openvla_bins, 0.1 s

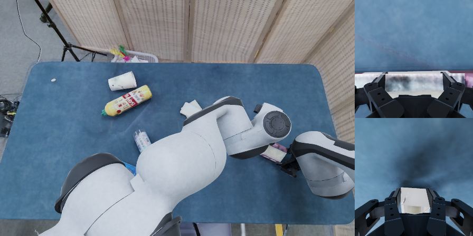R 414 158 852, -25 13 96, -47 85 -23, 43. L 295 65 854, 15 15 98, 88 42 -20, 85. Camera 877, 0 -37 -93

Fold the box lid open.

128 128 128 128 128 128 10 127 129 125 132 131 127 255
